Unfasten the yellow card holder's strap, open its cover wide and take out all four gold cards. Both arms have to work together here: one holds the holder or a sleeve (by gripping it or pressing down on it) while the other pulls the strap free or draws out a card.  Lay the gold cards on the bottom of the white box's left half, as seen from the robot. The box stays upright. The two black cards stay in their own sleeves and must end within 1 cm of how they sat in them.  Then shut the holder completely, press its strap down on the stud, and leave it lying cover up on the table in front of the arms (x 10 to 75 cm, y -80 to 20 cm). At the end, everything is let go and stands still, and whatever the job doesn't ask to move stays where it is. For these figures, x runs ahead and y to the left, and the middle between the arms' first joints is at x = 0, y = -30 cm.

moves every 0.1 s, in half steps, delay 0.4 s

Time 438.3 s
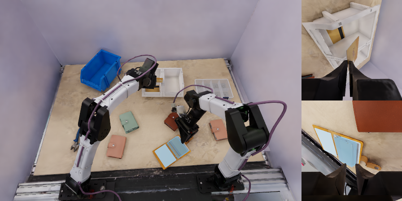C558 R538706321459586470572551547021 L502685397504579561506439579003

L484492527506494499500
L484492527508494498500
L486492527506494499500
L492494520506496499500
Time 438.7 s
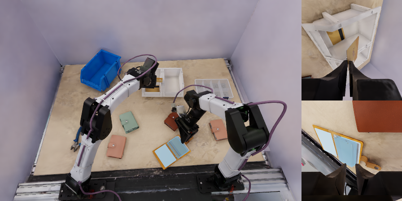C558 R538706321459586470572551547021 L501686398503580560505440580003

L500494513
L504496505
L504498500
L505500497
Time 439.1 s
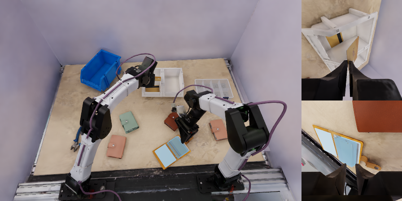C558 R538706321459586470572551547021 L499686400501579561504439579003

L503500496
L503502496
L503502496
L503502496
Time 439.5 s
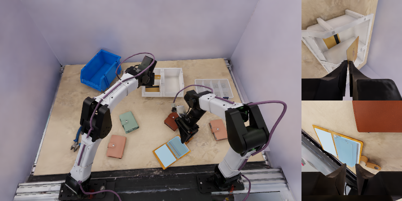C558 R538706321459586470572551548021 L499685402501578563503437578003

L503502496
L503502496
L501502497
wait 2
R496504497 L496524500489500501490
R493508495 L492548502480500501497
R489512492 L493568503474500501498
R486514489 L489582501467502500498
R489516485 L486578493473500500498
R494518483 L481582484474502501498
